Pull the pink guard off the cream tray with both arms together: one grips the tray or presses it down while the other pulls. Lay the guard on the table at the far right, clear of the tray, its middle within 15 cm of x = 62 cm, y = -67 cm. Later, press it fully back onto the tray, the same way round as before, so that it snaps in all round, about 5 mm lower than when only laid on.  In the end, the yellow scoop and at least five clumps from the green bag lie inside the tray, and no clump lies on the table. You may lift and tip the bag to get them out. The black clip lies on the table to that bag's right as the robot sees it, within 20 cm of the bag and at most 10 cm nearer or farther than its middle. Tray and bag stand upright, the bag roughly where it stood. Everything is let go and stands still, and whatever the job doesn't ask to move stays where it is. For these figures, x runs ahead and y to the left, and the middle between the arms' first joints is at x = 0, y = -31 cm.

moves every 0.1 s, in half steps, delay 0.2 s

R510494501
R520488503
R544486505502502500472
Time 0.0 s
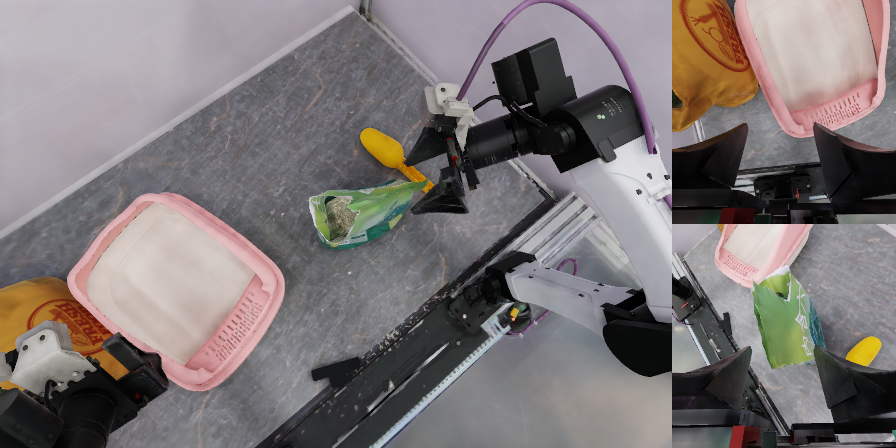C574 R528630303413549489497517598083 L422641236468578554584498554083

R561480510504504500472
R565498510508510501480
R560518508508510501500
R547538511508512499500
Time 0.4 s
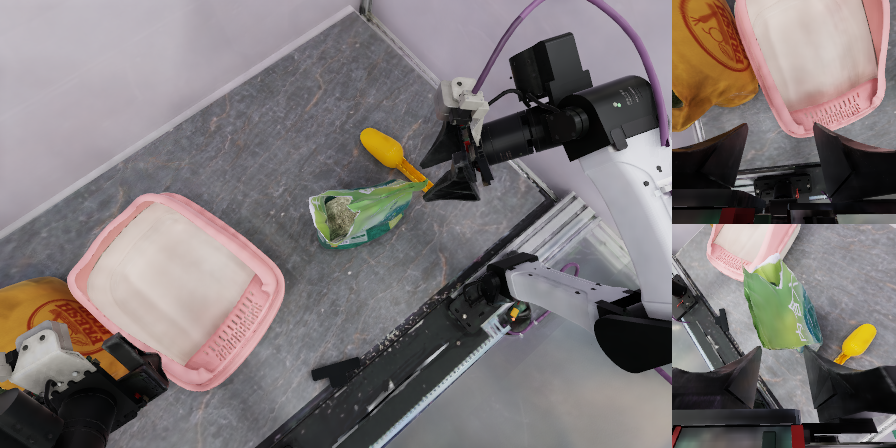C574 R536630307415552496505516599056 L422641236468578554584498554083

R541550519506514496500
R534552532508516495500
R531556548510520493500
R528558560513522491500
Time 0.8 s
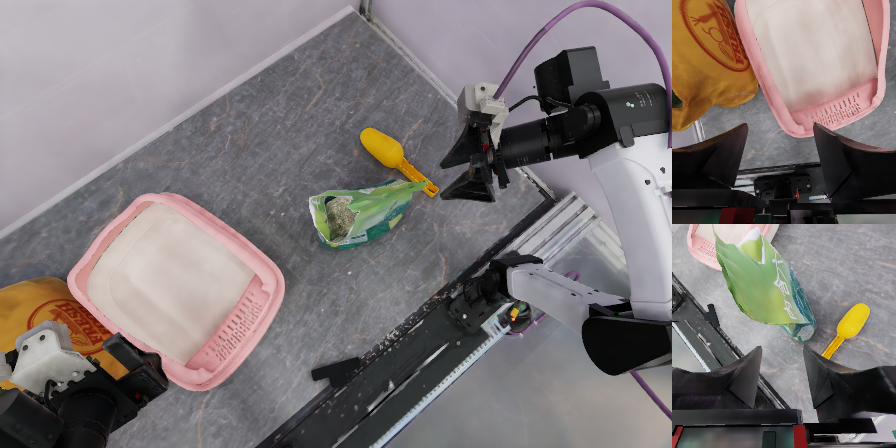C574 R543638309416554503514517598056 L422641236468578554584498554083

R526558566515524491500
R522558570513526491500
R521558573513528489500
R517556577513530489500
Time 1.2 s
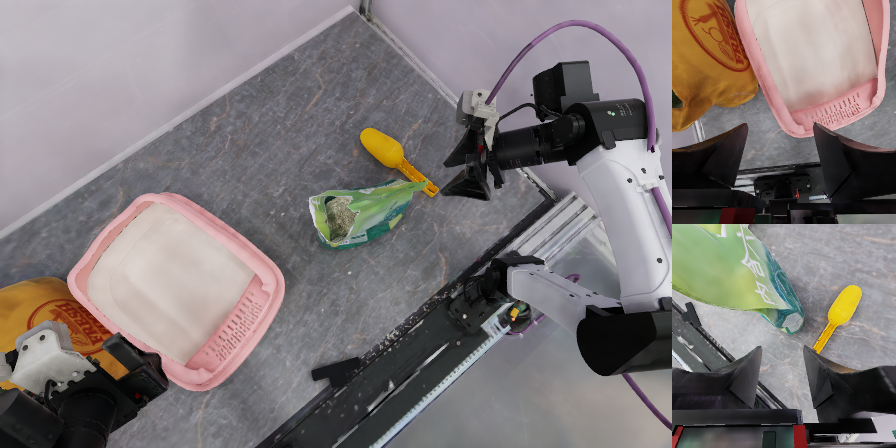C574 R547649315420558512524514596056 L422641236468578554584498554083

R515556579513532489500
R509558581513532489500
R503560580511534489500
R495560580511536489500
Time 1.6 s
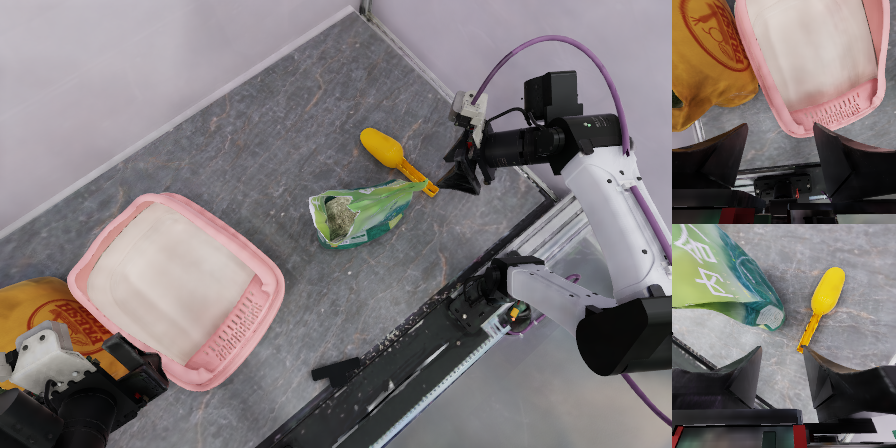C574 R549660324427563525539510591056 L422641236468578554584498554083

R489562579509538489500
R481556577511540489500
R477548575511540491500
R480532565512536493500
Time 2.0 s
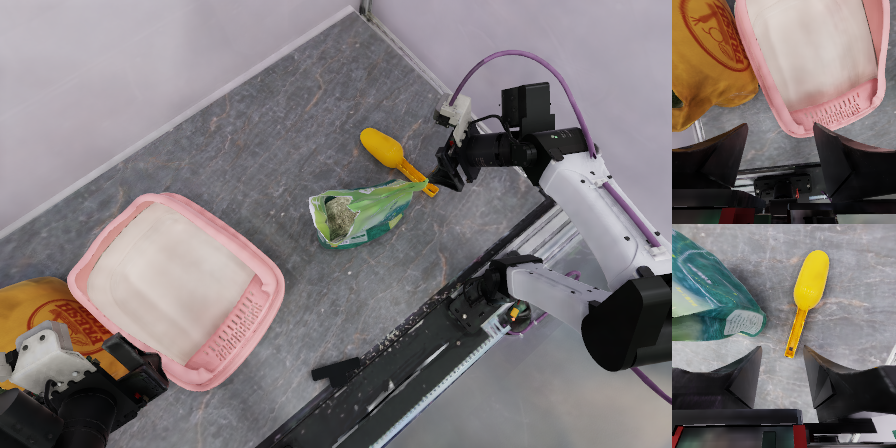C574 R547672331436569533552507585056 L422641236468578554584498554083

R480520559512534495500
R481514551512530497500
R481512543510526497500
R484512535510524499500
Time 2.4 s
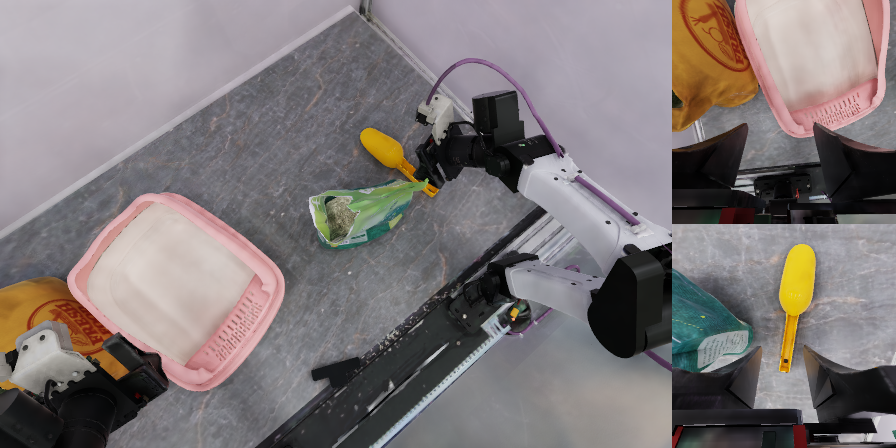C574 R543678336443571542562504578056 L422641236468578554584498554083

R488508531510520499500
R490502529510516501500
R490502527508514501500
R490502527508514501500
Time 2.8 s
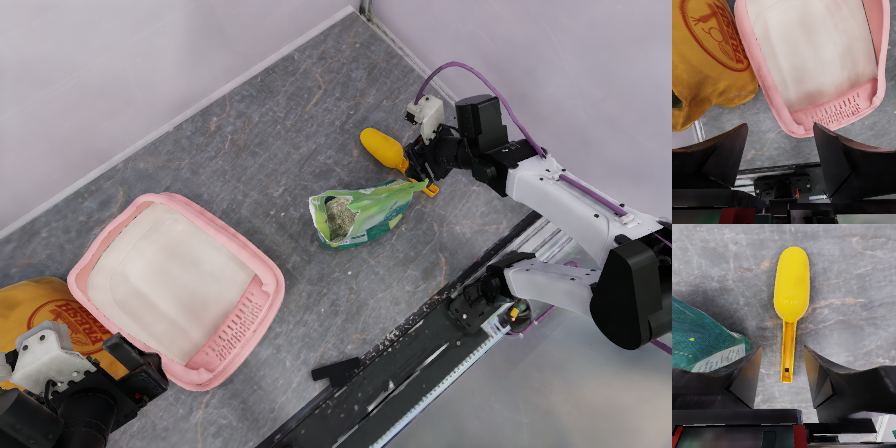C574 R541680337448572546567502574056 L422641236468578554584498554083

R487506523506514500500
R489504521506512500500
R493500520508510501500
R497496520508508501500
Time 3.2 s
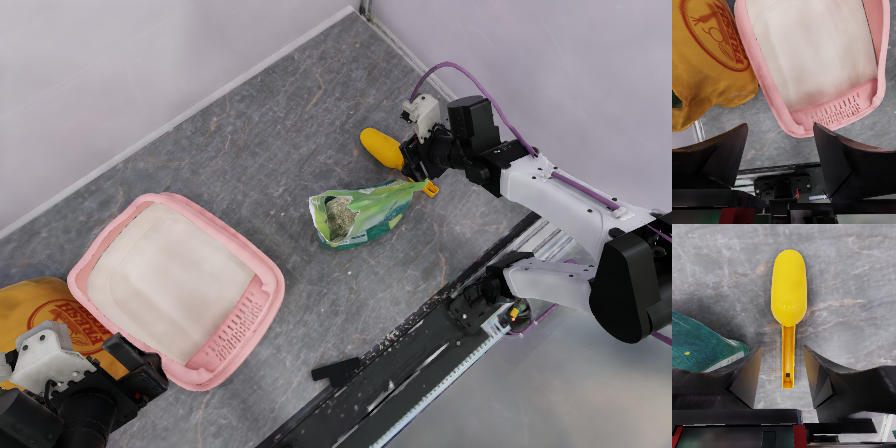C574 R540682338451573548571501571056 L422641236468578554584498554083

R497494518508506501500
R497492516508504502500
R497492516508504502500
R497494514506502502500
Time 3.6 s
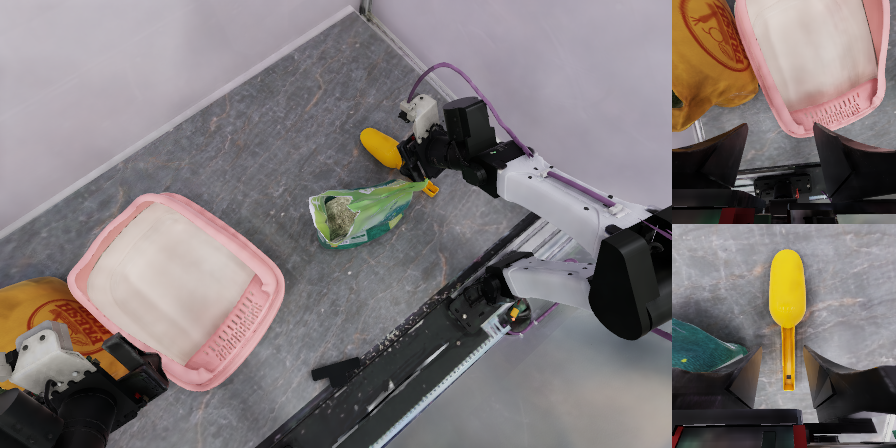C574 R540682339452572549572500570056 L422641236468578554584498554083

R497496510
R500500504
hold
hold
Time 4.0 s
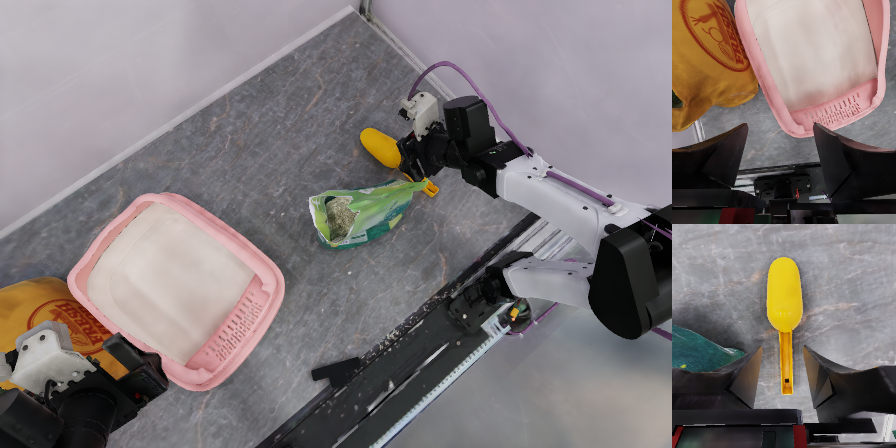C574 R539681341452571552573499569056 L422641236468578554584498554083

hold
hold
R506512496500496500500
R512524495500494500500
R510534495500494500500
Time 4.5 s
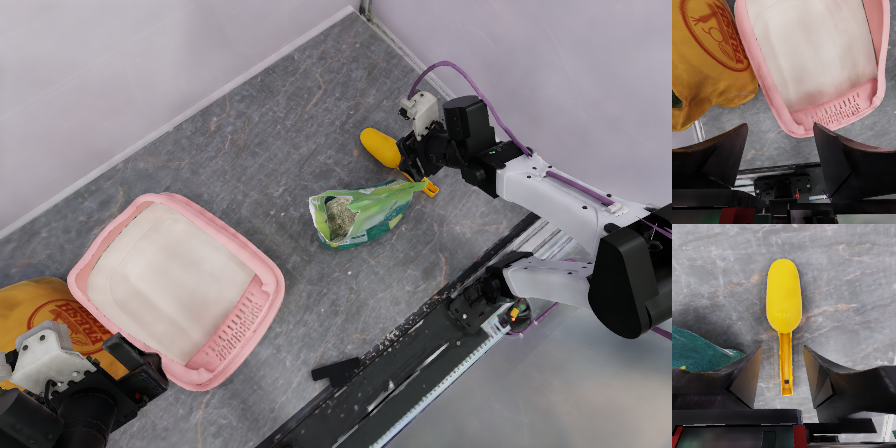C574 R539682340451571552572499569056 L422641236468578554584498554083

R508536501
R500534504502494500500
R498532508504494502500
R497528510506496502500
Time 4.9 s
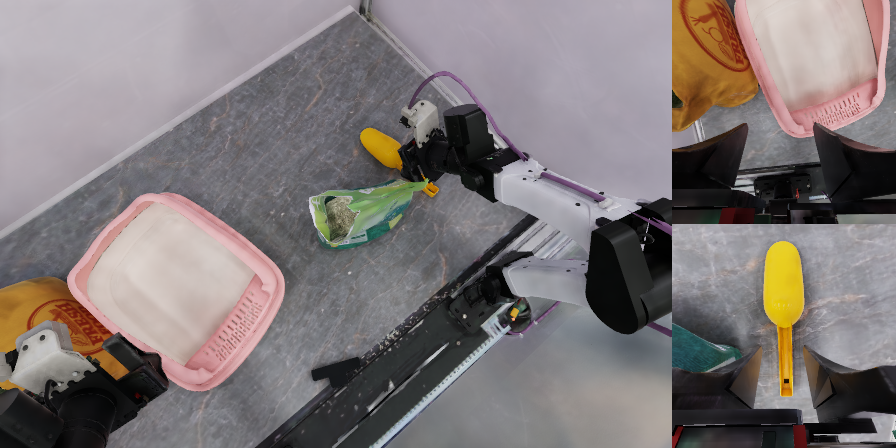C574 R541688339452572550572500569056 L422641236468578554584498554083

R496528508506496502500
R495524510506496504500
R495520510506496504500
R495516510506496502494
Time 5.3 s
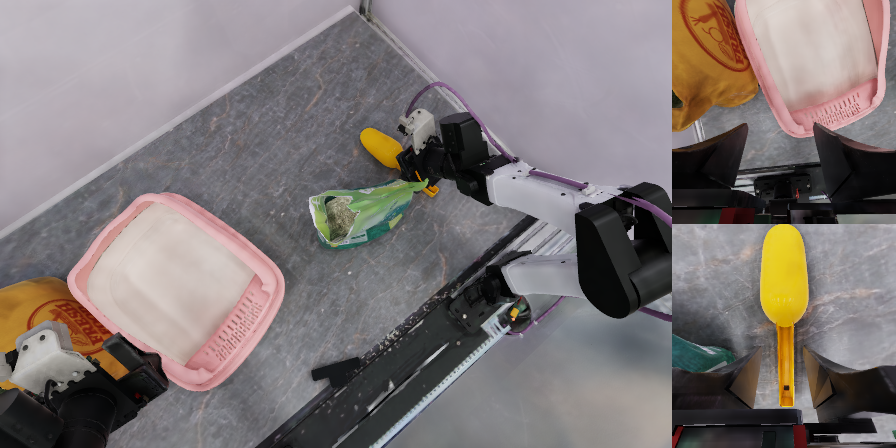C574 R541694339452572550572500570056 L422641236468578554584498554083

R495510510506496502494
R497504510504496502488
R498502506504496502491
R500502502502496502486
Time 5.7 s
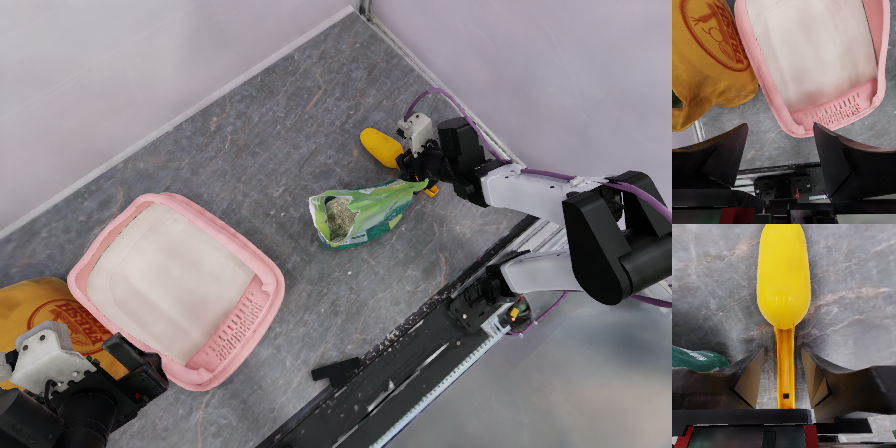C574 R541696340451571551572499570049 L422641236468578554584498554083

R500502500500496502491
R500502500500496500494
hold
hold
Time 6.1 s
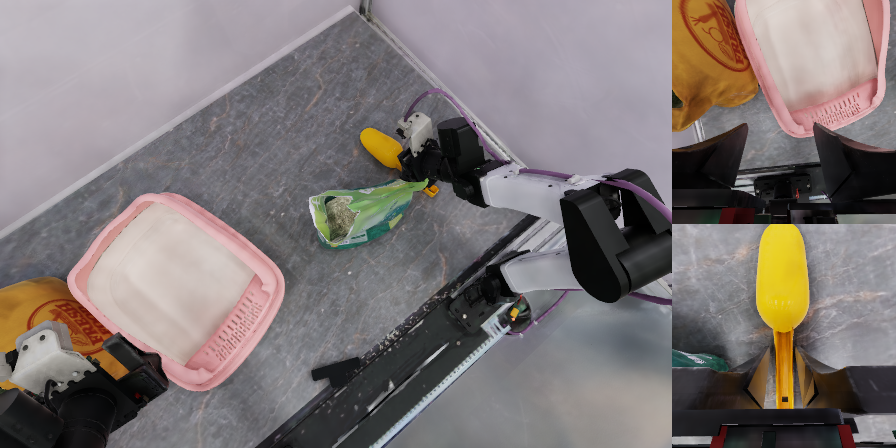C574 R540697340451570551571499570035 L422641236468578554584498554083

hold
R502502498498500500466
R502502498498500500466
R502502498498500500478
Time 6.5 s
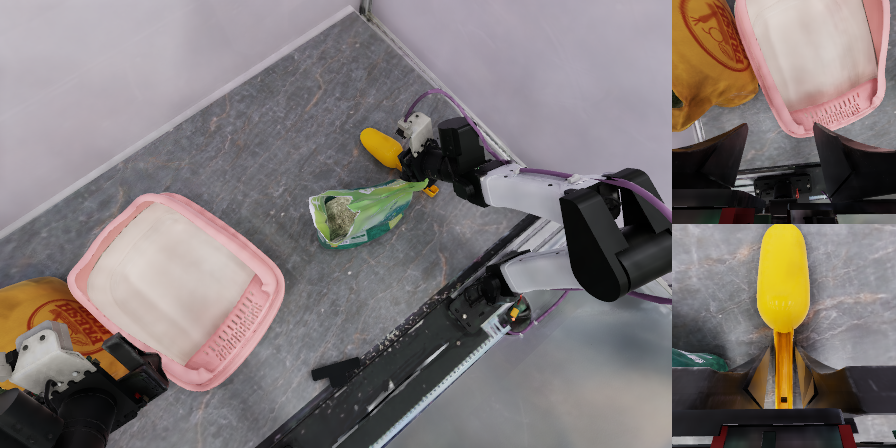C574 R541696340450570551571499571023 L422641236468578554584498554083

R500502498498500500480
R500502498498500500480
R500502498498500500480
hold
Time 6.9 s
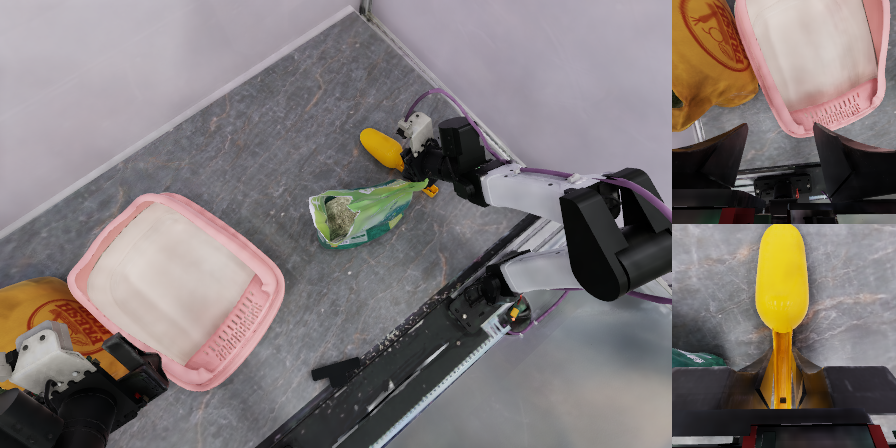C574 R541696340450570551570499571022 L422641236468578554584498554083

hold
R500496498
R500490498
R500474498
R500458498
R500430498
R498404504
R495390514508502502490
R495394512508502502490
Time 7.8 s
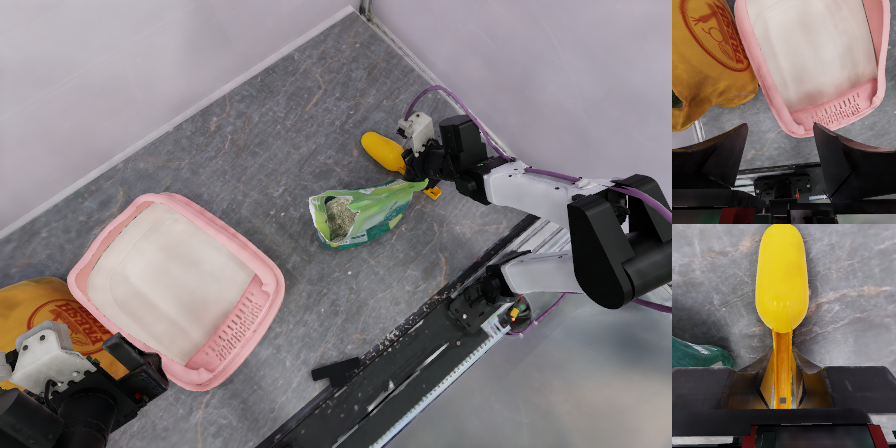C574 R541692338451573547570501571022 L422641236468578554584498554083

R498428506
R500458500
R500474500
R498474506506502502490
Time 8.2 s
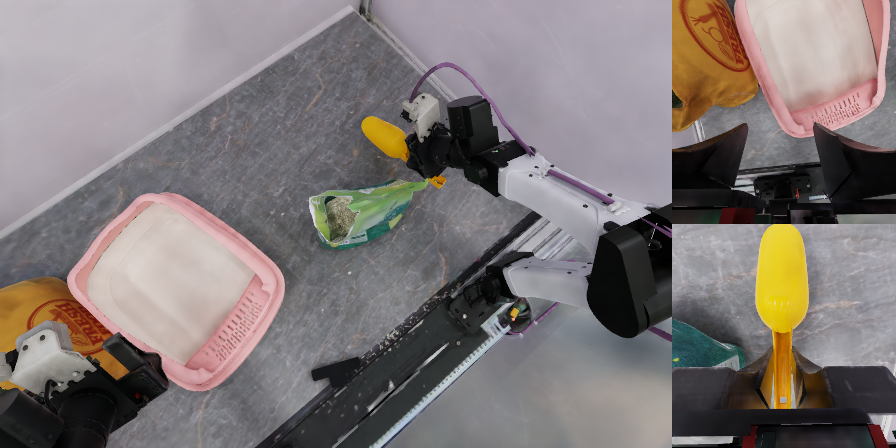C574 R541682339451572548570501571022 L422641236468578554584498554083

R495470512510502505490
R493466516512500505490
R493468516512500505490
R495474514510500505490
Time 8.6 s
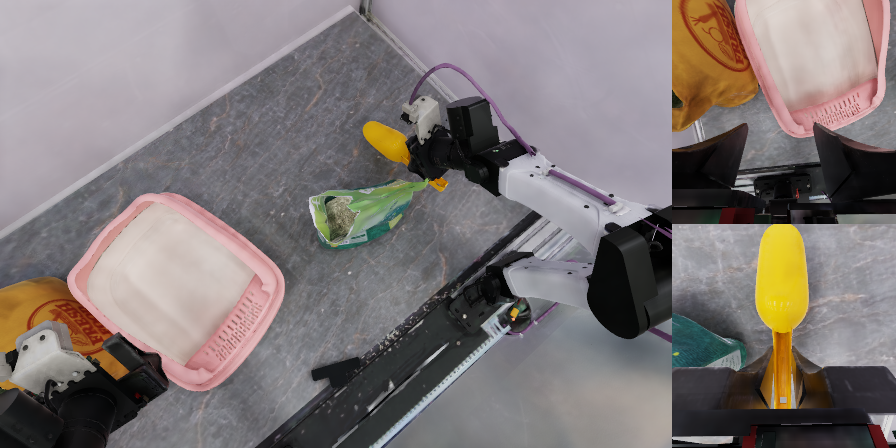C574 R541682338451573548570501571022 L422641236468578554584498554083

R495484510506500502490
R498494506
R498498506
R498498504
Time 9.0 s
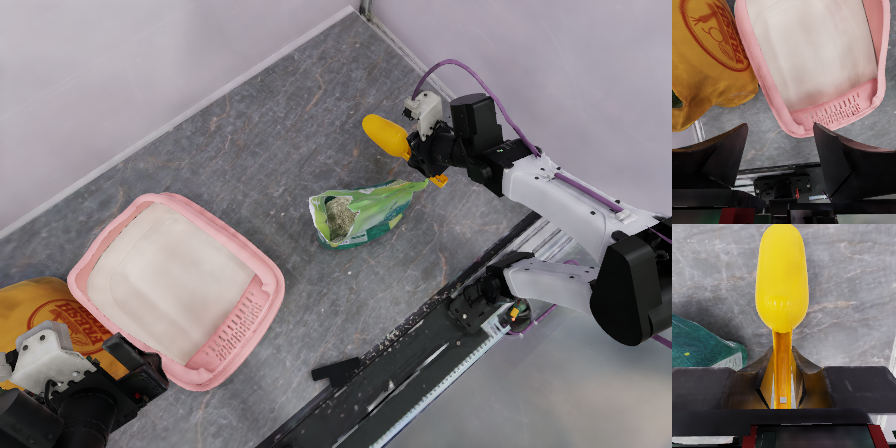C574 R541679339450571550570500571022 L422641236468578554584498554083

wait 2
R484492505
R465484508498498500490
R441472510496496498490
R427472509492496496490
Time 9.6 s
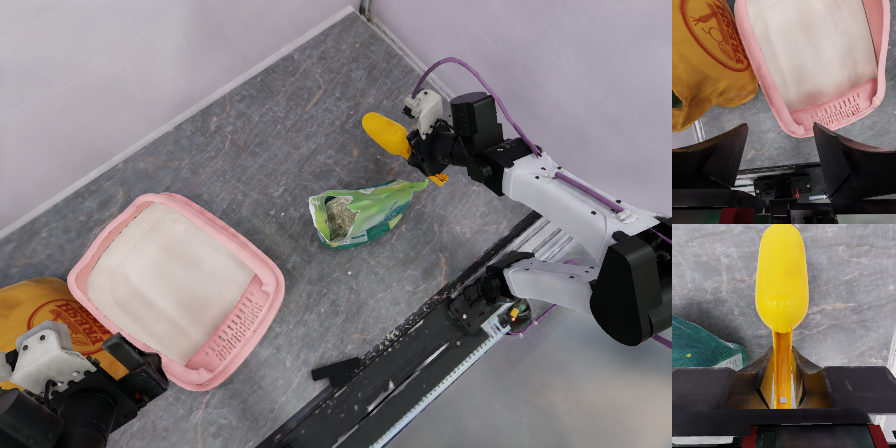C574 R539677341449570551570499571021 L422641236468578554584498554083

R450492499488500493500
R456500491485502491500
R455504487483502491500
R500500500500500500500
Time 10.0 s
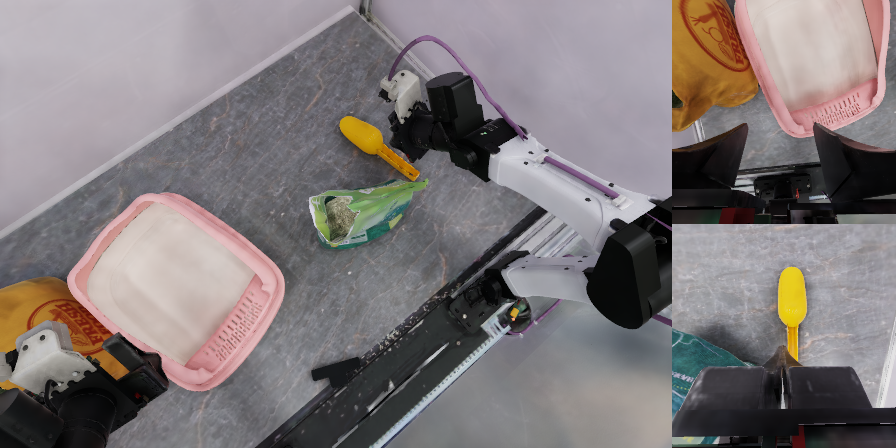C574 R527669344445567550567499575000 L422641236468578554584498554083

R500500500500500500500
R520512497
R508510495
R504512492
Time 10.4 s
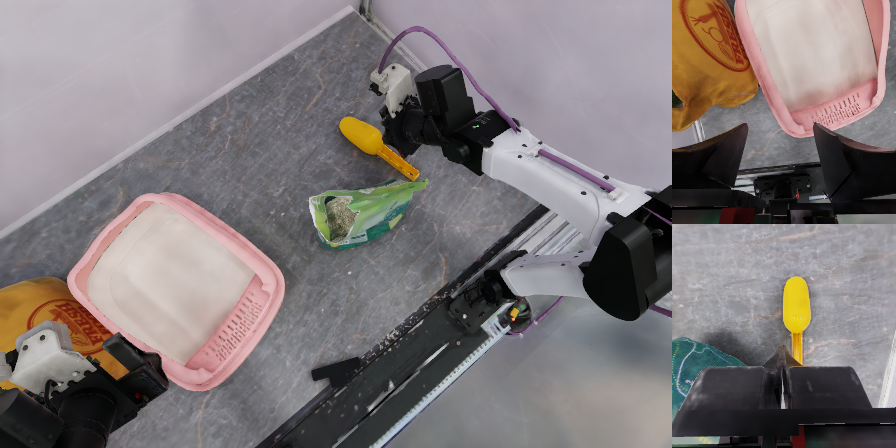C574 R524667345445567550567499574000 L422641236468578554584498554083

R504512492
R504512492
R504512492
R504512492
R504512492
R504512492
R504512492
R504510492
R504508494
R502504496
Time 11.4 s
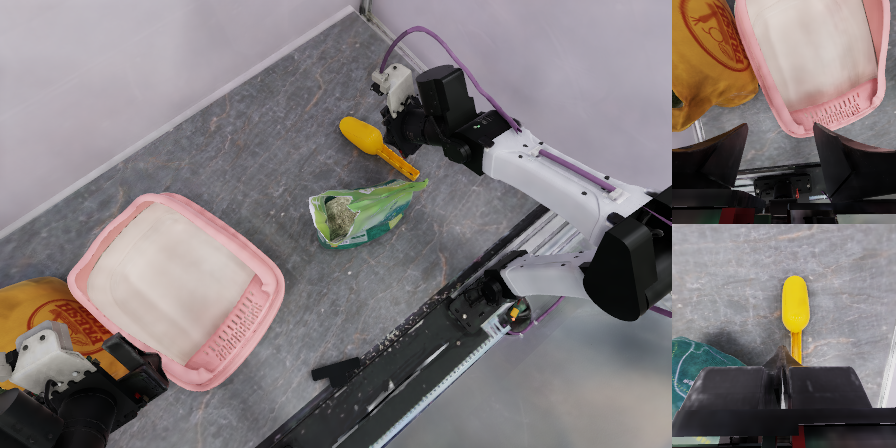C574 R525668345446568550567499574000 L422641236468578554584498554083

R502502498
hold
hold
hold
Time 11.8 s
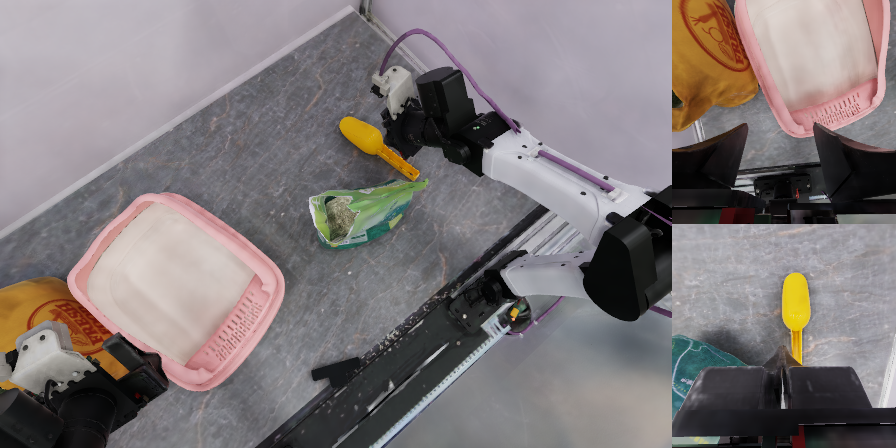C574 R525668344446568549567499574000 L422641236468578554584498554083

R504508502500500500540
R506514504498500498540
R511534511498498498540
R515544519498498498517
R515548521498498498514
R509544523498498500507
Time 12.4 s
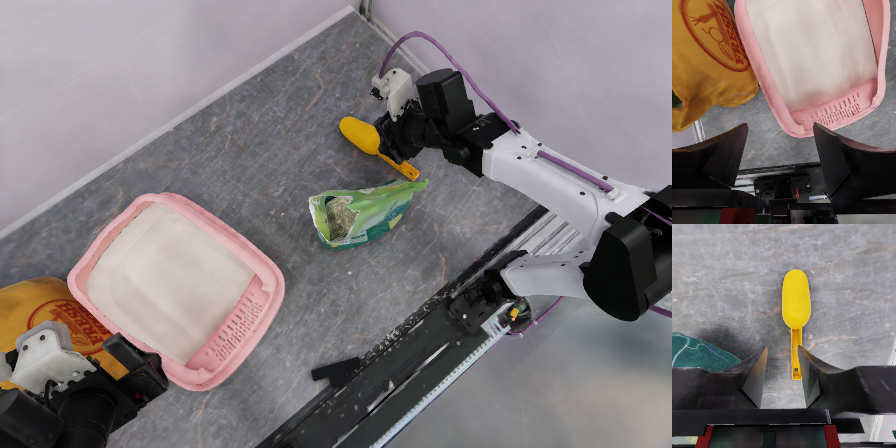C574 R527671344447569549567498575049 L422641236468578554584498554083

R503534522500496502500
R501528522
R501526522
R501526518500496502500
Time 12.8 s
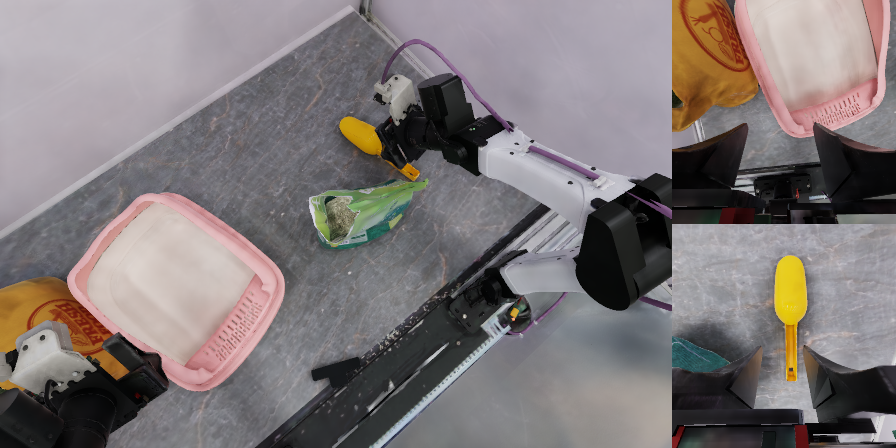C574 R529677346449572547566498575055 L422641236468578554584498554083

R499520516
R499520516
R499520516
R501524514
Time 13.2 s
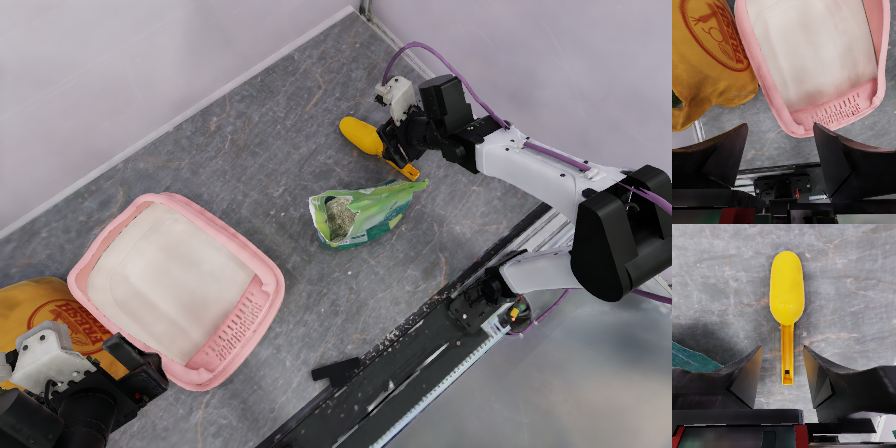C574 R530680347449572547566498575055 L422641236468578554584498554083

R499520512
R497514510
R495508510
R495506510
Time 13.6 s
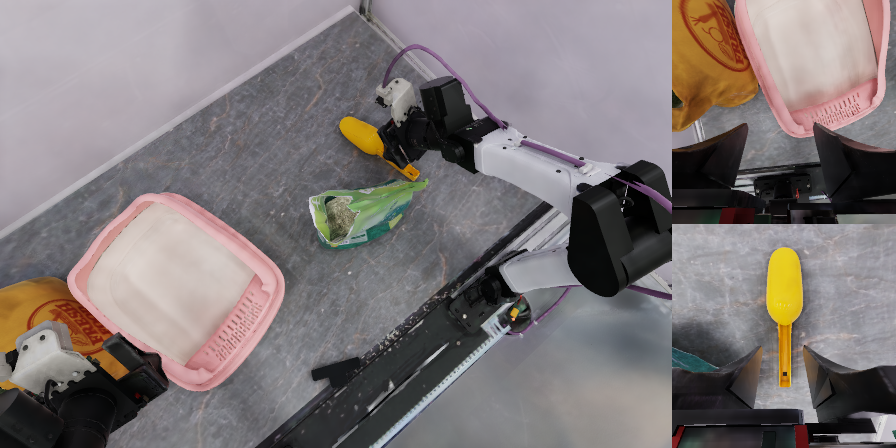C574 R530681348449572547566498575055 L422641236468578554584498554083

R495508510
R498508508
R498504504
hold
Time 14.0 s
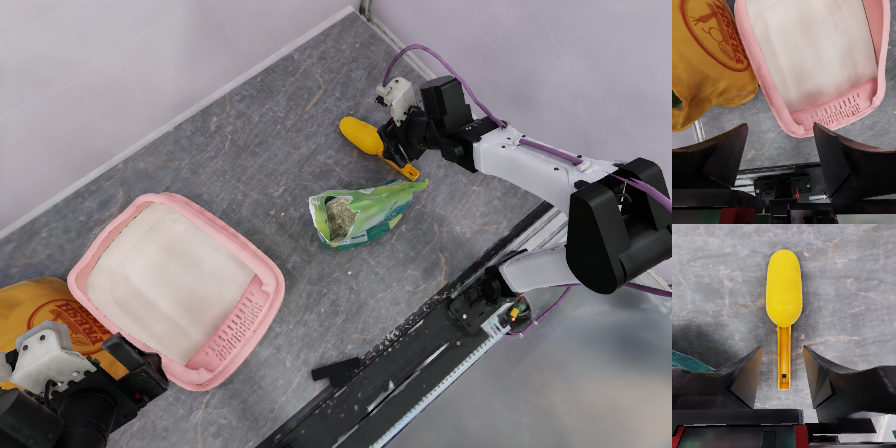C574 R530682349448572546565499576055 L422641236468578554584498554083

hold
hold
hold
hold
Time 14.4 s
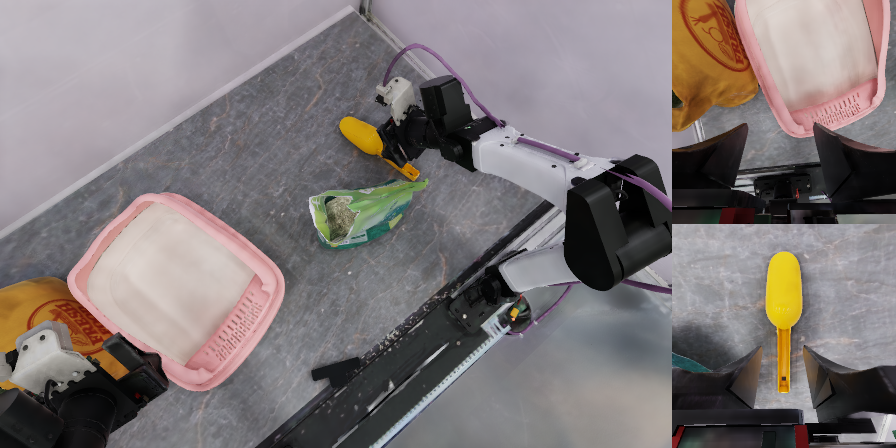C574 R530682349447571546565499576055 L422641236468578554584498554083

R504512498
R506524496
R504534496
R502538500
R498538504
R498536508
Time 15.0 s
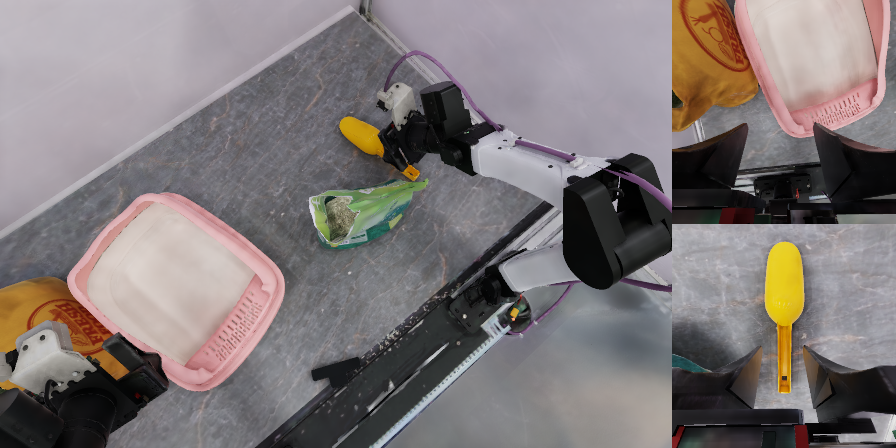C574 R531687348448572545565500576055 L422641236468578554584498554083

R498532508
R495530510
R496526508
R496524508
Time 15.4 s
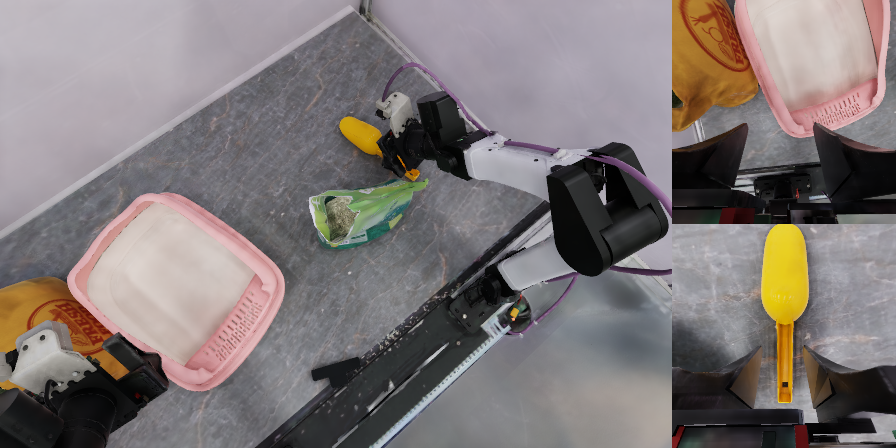C574 R531693347448572545565500576055 L422641236468578554584498554083

R498520508502500500494
R498516508502500500494
R498510508502500500488
R500510502500502500492
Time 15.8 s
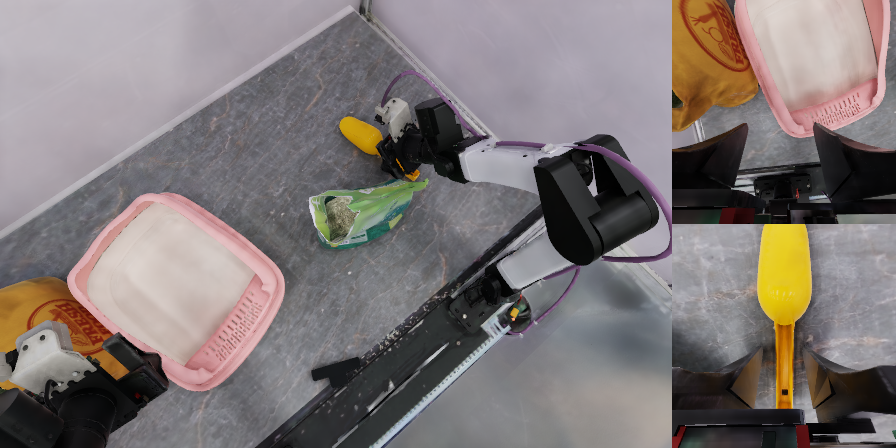C574 R531696348447572546565499576050 L422641236468578554584498554083

R500510498498502500486
R502510496498502500491
R502510494496502498494
R502510494
